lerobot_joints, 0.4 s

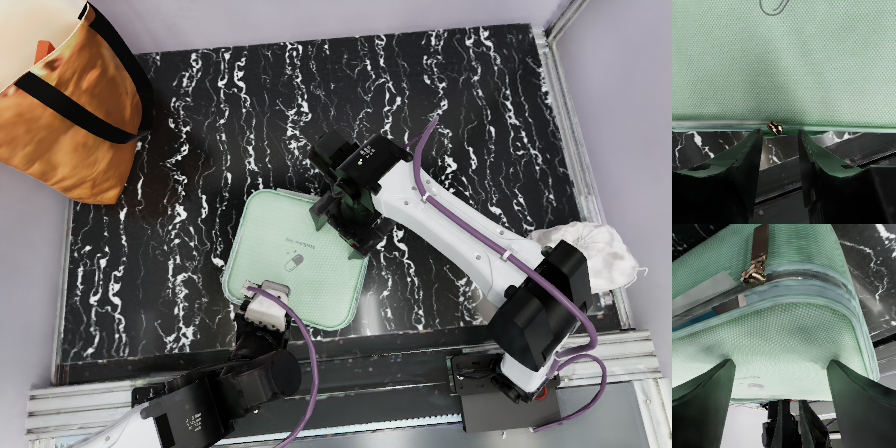R joints 39 120 101 -72 -8 87, 271 -9 103, -9 10 -99, -74 -68 0, 75. L joints -73 57 32 -34 -33 -43, 139 117 93, 65 -24 -72, -35 -94 0, 30. Camera 146 3 768, 22 -2 -97, -9 -100 0
{"right_j1.pos": 38.9, "right_j2.pos": 119.8, "right_j3.pos": 101.2, "right_j4.pos": -72.4, "right_j5.pos": -7.7, "right_j6.pos": 86.5, "right_grip.pos": 87, "left_j1.pos": -73.2, "left_j2.pos": 57.5, "left_j3.pos": 32.2, "left_j4.pos": -33.9, "left_j5.pos": -33.4, "left_j6.pos": -43.0, "left_grip.pos": 34}

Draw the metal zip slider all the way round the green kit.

{"right_j1.pos": 38.9, "right_j2.pos": 122.2, "right_j3.pos": 99.3, "right_j4.pos": -72.3, "right_j5.pos": -4.1, "right_j6.pos": 88.0, "right_grip.pos": 87, "left_j1.pos": -74.5, "left_j2.pos": 58.9, "left_j3.pos": 31.5, "left_j4.pos": -32.7, "left_j5.pos": -33.6, "left_j6.pos": -45.2, "left_grip.pos": 7}
